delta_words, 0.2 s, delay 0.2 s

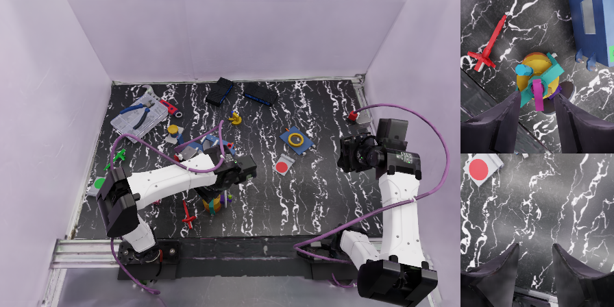R 343 757 408, -17 77 61, 97 1 26, 36. L -79 814 341, -39 85 36, 64 -3 77, 35. Camera 962, -1 87 50, 100 1 0

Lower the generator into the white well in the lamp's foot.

R tipaway 0 open 1 L right 4 down 16 near 1 tipnear 2 open 1
